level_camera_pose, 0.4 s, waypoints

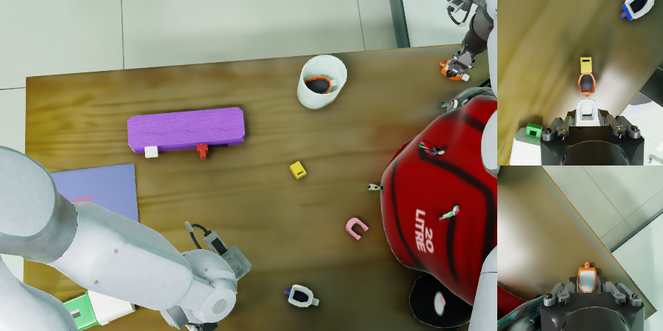R 416 1215 563, -5 100 2, 55 1 84, 33. L -98 1176 65, -10 99 -9, 64 -1 -77, 36. Camera 1229, 0 96 28, 100 0 0
R604804391495600502555501584033 L476794266490599491564499423036

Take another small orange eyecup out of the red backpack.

R604800391496600503555500584000 L478795268490599491564499423000
